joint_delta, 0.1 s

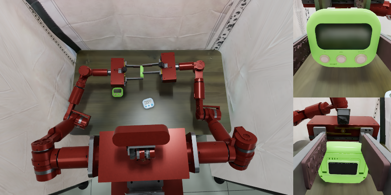R joints 139 -96 -80 -50 74 94 -82, 462 -18 224, 1 100 -9, 100 0 0, 38. L joints -118 -92 114 -79 -87 68 71, 461 6 185, 0 -100 -9, -100 0 0, 68. Camera -16 -18 1202, 30 0 -95, -4 -100 -1

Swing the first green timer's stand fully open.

R497501499508500498490501 L500499499500501501500486
